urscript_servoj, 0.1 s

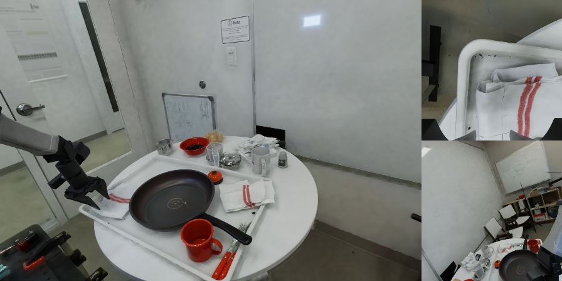R joints 35 124 81 -38 4 -69, 363 193 65, 16 3 -99, 96 23 17, 46. Camera 138 -528 550, 71 56 -43, 57 -81 -12
servoj([0.6182, 2.1610, 1.4083, -0.6645, 0.0741, -1.1958])
rq_move(96)

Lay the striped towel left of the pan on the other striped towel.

servoj([0.6172, 2.1757, 1.3932, -0.6395, 0.0760, -1.1942])
rq_move(89)
